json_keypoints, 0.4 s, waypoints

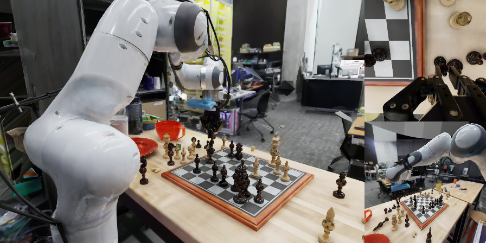R 639 251 72, -2 -1 -100, 0 100 -1, 18. Camera -104 -389 395, 64 72 -25, 75 -67 -1
{"arm": {"points": [641.1, 252.3, 191.6, 638.8, 232.0, 71.8, 638.8, 269.5, 71.3]}}

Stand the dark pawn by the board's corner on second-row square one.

{"arm": {"points": [643.6, 252.2, 189.4, 643.1, 233.3, 69.5, 643.2, 270.5, 69.4]}}
